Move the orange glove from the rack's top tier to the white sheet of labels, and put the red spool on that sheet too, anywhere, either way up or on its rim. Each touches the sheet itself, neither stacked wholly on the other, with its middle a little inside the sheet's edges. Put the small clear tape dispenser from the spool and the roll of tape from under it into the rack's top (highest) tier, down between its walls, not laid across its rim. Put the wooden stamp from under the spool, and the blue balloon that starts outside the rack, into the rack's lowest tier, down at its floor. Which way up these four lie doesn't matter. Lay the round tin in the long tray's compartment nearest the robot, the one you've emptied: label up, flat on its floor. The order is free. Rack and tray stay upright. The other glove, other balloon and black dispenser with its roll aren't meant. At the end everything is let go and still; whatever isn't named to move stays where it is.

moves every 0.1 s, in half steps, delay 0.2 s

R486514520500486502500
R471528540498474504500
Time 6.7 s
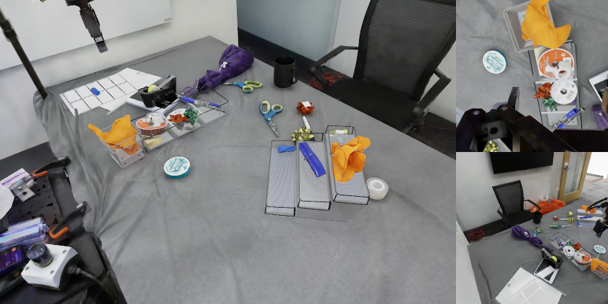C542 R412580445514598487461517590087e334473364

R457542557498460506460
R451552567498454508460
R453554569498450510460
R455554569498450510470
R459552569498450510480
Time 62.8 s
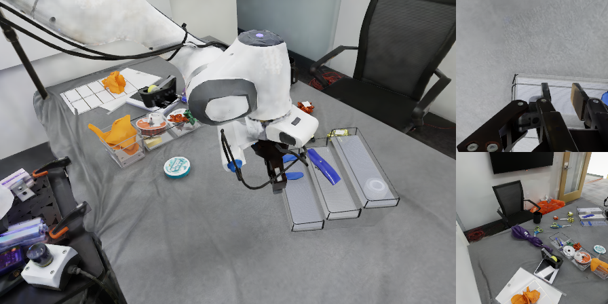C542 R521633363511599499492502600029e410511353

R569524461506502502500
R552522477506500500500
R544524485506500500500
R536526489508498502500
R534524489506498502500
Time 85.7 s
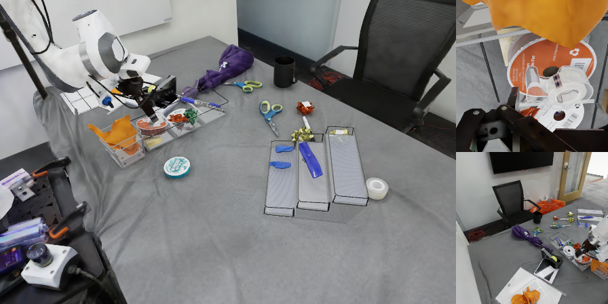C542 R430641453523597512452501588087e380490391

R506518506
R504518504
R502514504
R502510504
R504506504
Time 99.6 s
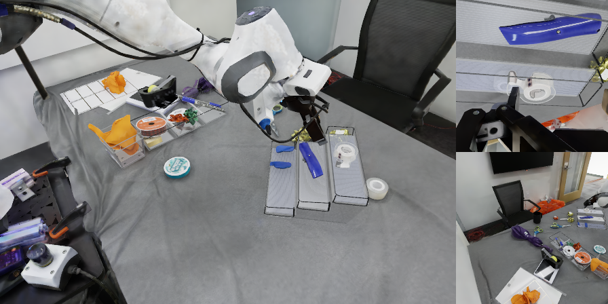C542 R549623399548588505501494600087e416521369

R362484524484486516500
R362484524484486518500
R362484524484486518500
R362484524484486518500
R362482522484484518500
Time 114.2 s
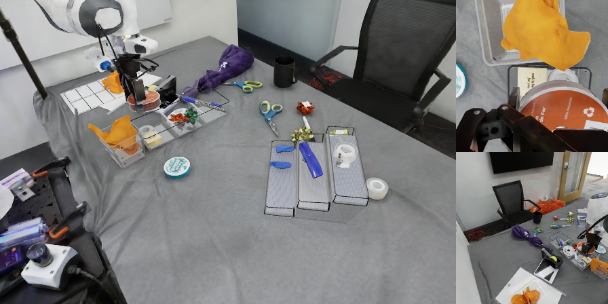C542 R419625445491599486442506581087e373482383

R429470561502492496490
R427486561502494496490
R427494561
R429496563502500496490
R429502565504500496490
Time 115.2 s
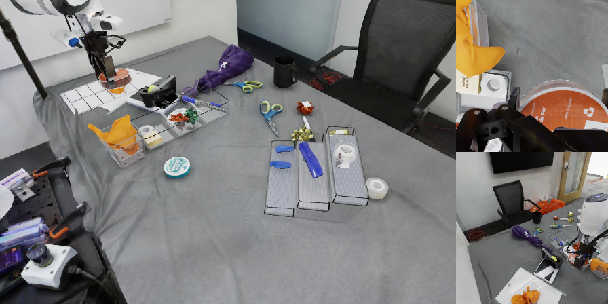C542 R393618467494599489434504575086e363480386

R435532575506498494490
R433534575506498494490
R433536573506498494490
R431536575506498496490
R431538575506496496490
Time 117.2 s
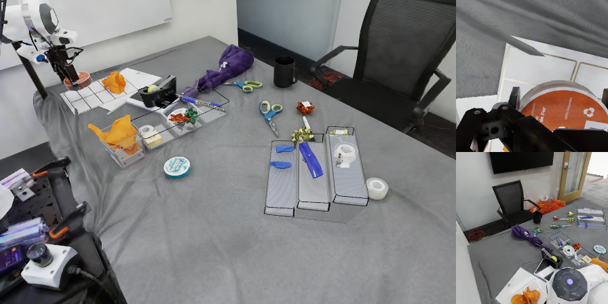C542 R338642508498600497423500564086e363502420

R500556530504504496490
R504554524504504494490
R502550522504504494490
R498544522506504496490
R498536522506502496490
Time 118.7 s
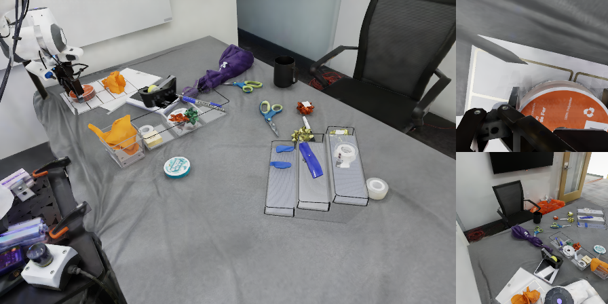C542 R336657511498600498423500564087e362513429

R500512514504502494500
R498512512
R498510508
R500506506
hold
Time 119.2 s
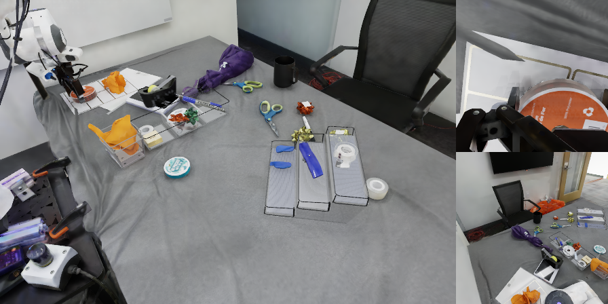C542 R336658512500600499424501565088e361514429

hold
hold
hold
hold
hold
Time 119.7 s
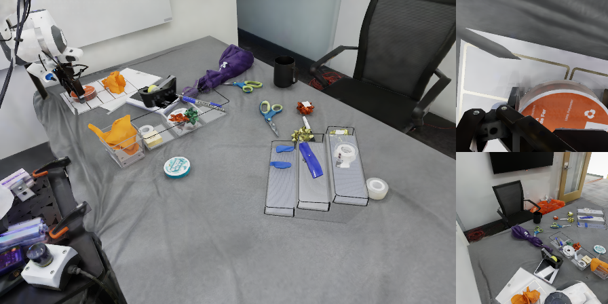C542 R336659513501600500424501565088e361514429

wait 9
R494484488
R486470480
R490428474500502500500
R494390468
R521382456496516500500
R545388441492528498500
R565416427490540496460
R571440421488546494460
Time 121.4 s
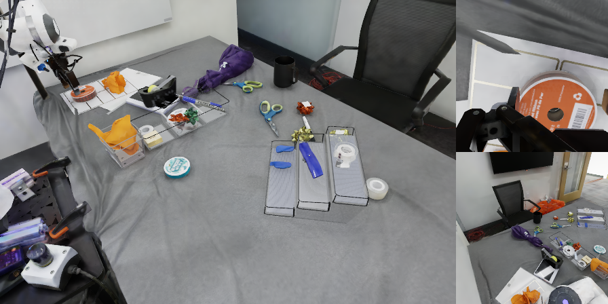C542 R337644512501600501427500569088e361506423

R571456421488550494460
R573462423488552496460
R573462427490552496460
R575460429490552494470
R573458429490552494480
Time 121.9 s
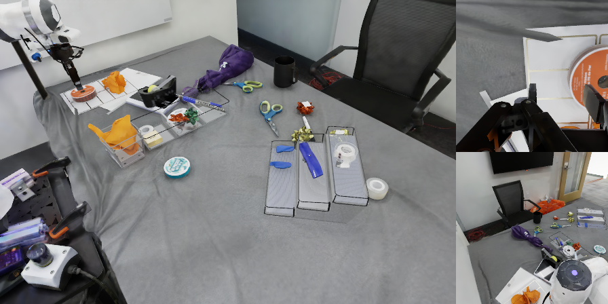C542 R352636502504600496451506587043e361496414

R571458431490552494490
R569458431492552494500
R569458433492552494500
R567460433492552492500
R567460433492552492500
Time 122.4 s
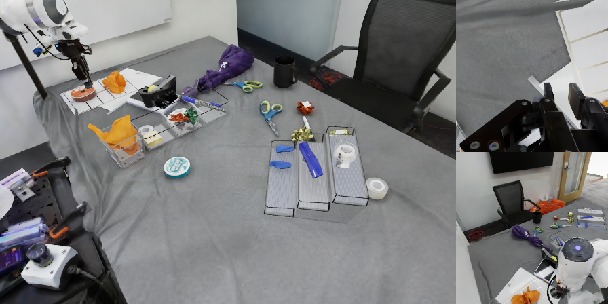C542 R366631493508599491478510597023e361490407

R565460433494552492500
R565460435494552492500
R565462435494552492500
R565464435494552492500
R565470435496552492500
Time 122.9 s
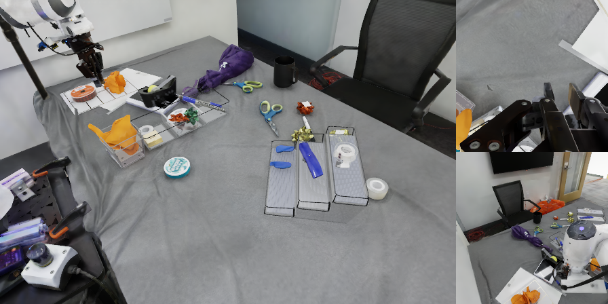C542 R383625483512598485514513598023e360486401

R565474437496552492500
R565480437496552490500
R565482437496552490500
R567488437496552488500
R569490437496552486500
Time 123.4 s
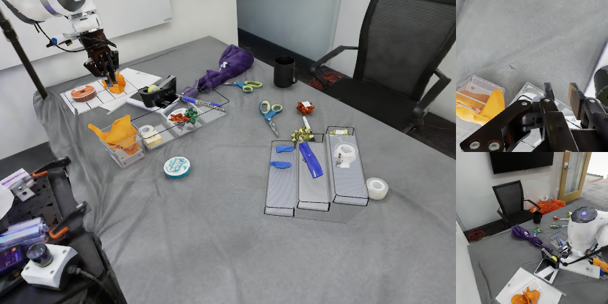C542 R399621473514597480546511588023e361483396

R571496439496550486500
R573502439496550484500
R571516441496548484500
R567528445496546486500
R553552457496538488500
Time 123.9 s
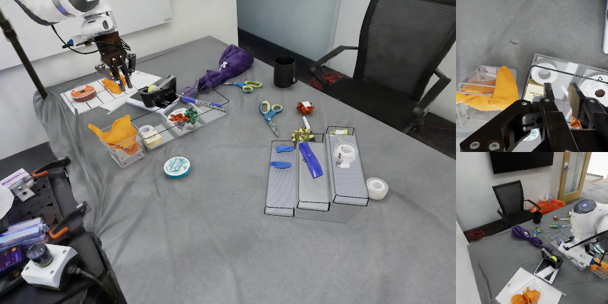C542 R414620463516596475573505568023e363484395

R540568469498530492500
R530574482498522494500
R522570492500516496500
R518552500500510498500
R514542506
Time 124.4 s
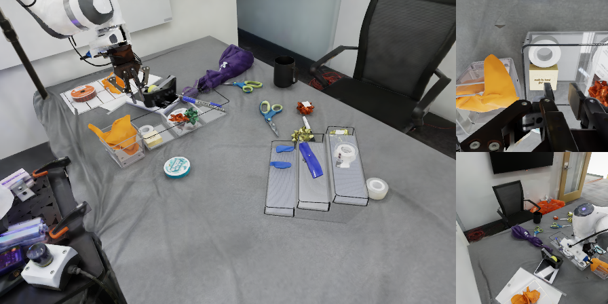C542 R421629455517594470585501552023e367486397

R512536510
R510534512
R508532510
R508532510
R508530510
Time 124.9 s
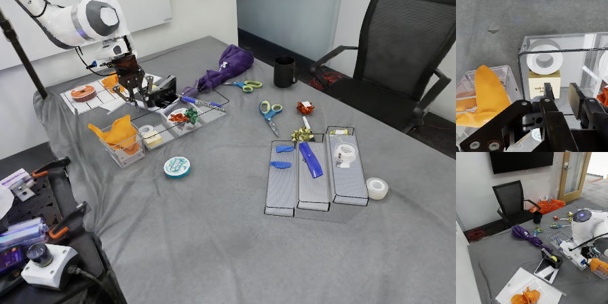C542 R422635454517594470587501550023e370489401

R508530510
R508528510
R508522510
R508516510
R508512510
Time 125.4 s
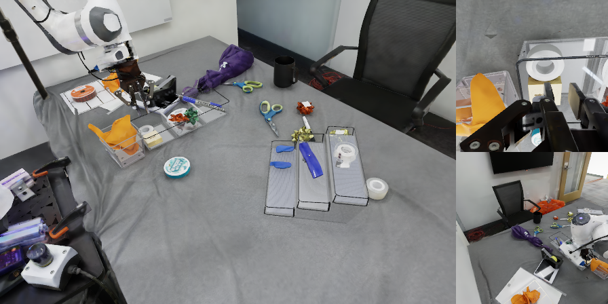C542 R422638454516594470587501550023e371491402

R506510510
R506510508
R504508506
R502504504
hold
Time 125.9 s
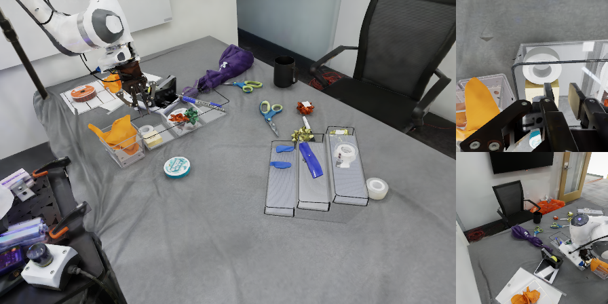C542 R423640455517594470586501550023e372492404

hold
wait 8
R500512492
R504526484
R506538480
R506546478
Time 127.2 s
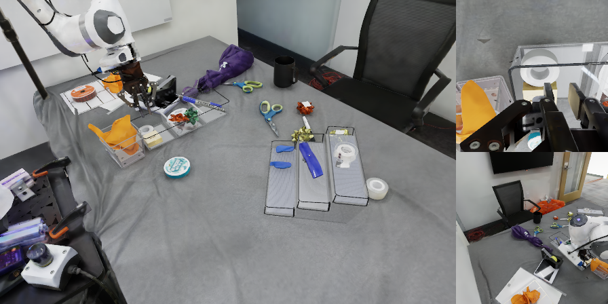C542 R424641455517594470586501551023e373493405

R506544480
R504540486
R502534490
R502530494
R502522496
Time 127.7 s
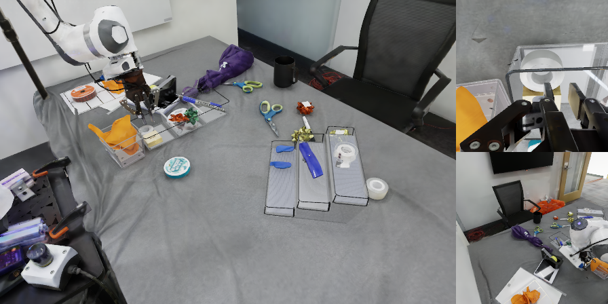C542 R425647452517594470586501551023e375495406

R502522496
R504522496
R504524496
R504520498
R504516498
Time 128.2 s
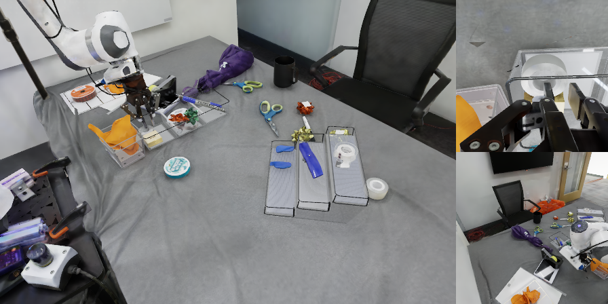C542 R425650452517594470586501551023e376497407

R504512500
R506510502
R506508502
R506508502
R504508500
R504506502
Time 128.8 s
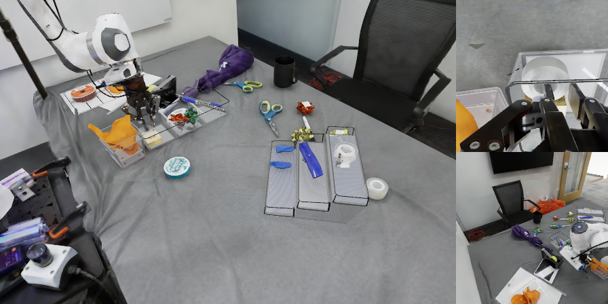C542 R425651452516594470586501550023e376498408

R502504502
hold
hold
hold
hold
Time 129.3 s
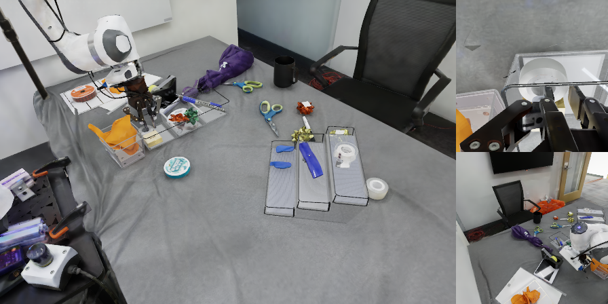C542 R425652452516594470586501550023e377498409

hold
R506500504
R514500510
R522502514
R526502516
R528504516
R528506516
R520490508
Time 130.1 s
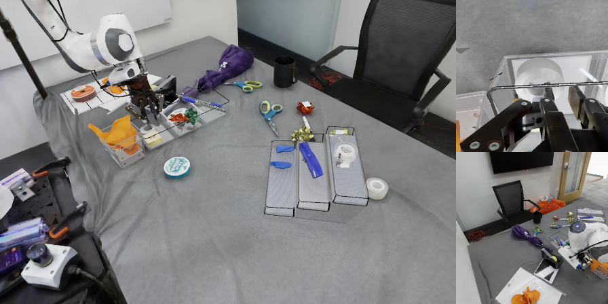C542 R428652454518594471587499550023e377499409

R512476502
R504460496496498504500
R500448494496498506500
R486454492500502508500
R476462492504504510500
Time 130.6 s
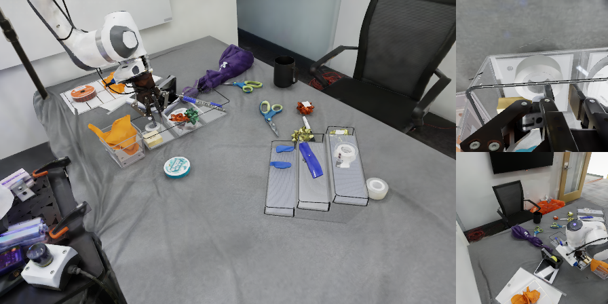C542 R432650456519594471587497549023e378500410

R468474488508504512500
R462484483508504514500
R460488481510504514500
R460490481510504514500
R464488483510502512500
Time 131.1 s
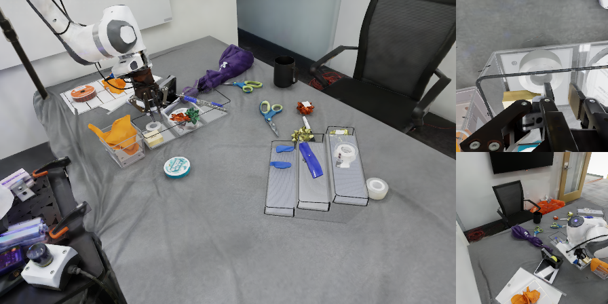C542 R430647457517595473589497546023e377498408

R468488486508502512500
R470486488508502510500
R472486490506500510538
R476486490504498510538
R478486490504498508535
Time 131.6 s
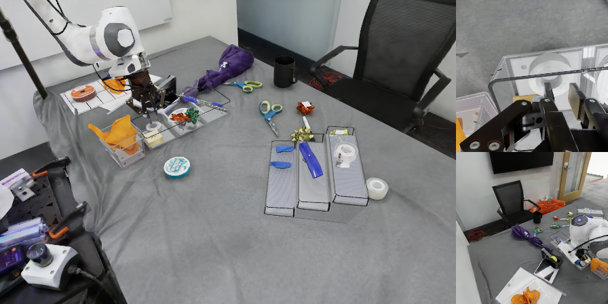C542 R428648456514596476590498544025e377497406

R480486490504498508525
R480486490504498508516
R484486490502498506506
R488488492
R494494496
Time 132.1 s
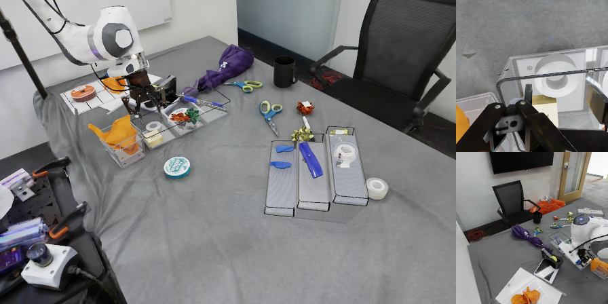C542 R426647455511597478590500544062e377496405

R496498500
hold
R502504502
R502504502
R502504502
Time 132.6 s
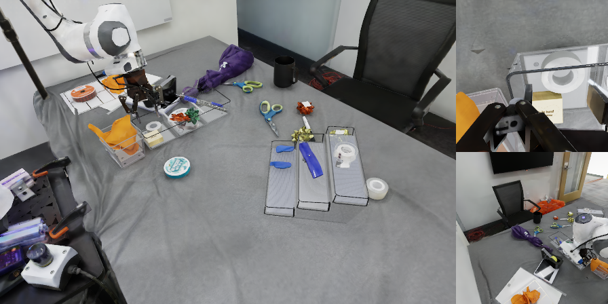C542 R425646454510597478590501544061e376494403

R502504502
R502504502
R502504502
R502504502
R502504502
R502504502
R502504502
R504502502
R504502504
R504500504
R504500504
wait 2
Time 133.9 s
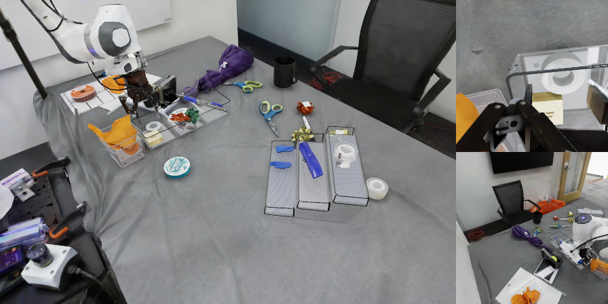C542 R425646455510597478590501544062e376494404

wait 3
R504510500500496500500
R508520504500490500500
R508520504500490500500
R512526502500490500500
R514526502500490498500
